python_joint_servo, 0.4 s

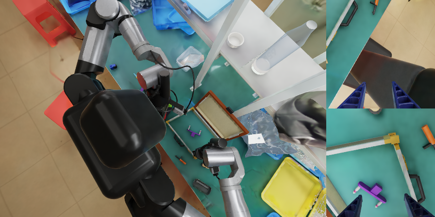R joints -56 -86 62 -129 -79 69 77, 271 -254 155, 0 0 -100, -96 29 0, 54. L joints -102 64 -78 -134 115 51 54, 165 -20 299, -24 -48 -85, -72 -50 48, 35. Camera 118 -109 1044, 13 19 -97, 81 -58 0
right.servo_j([-0.982, -1.494, 1.086, -2.243, -1.385, 1.211, 1.345])
right.gripper.move(0.054)
left.servo_j([-1.783, 1.109, -1.369, -2.338, 2.006, 0.891, 0.941])
left.gripper.move(0.035)

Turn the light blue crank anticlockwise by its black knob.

left.servo_j([-1.887, 1.092, -1.365, -2.340, 2.063, 1.002, 0.871])
left.gripper.move(0.034)
